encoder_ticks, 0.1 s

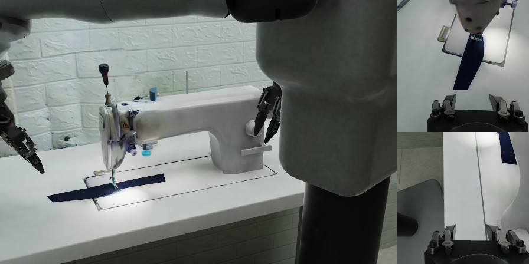R joints 79 33 -148 127 74 -19 -10, 328 -202 141, 15 35 -93, 92 -39 0, 54. L joints -23 -55 81 -44 -36 -7 68, 605 248 111, -3 -43 -90, -100 9 0, 61. Camera -355 661 561, 68 -64 -35, -69 -72 0
2948,2424,368,3491,2889,1828,1932,54,1788,1419,2967,1546,1644,1971,2824,61

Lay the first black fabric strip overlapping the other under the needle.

done
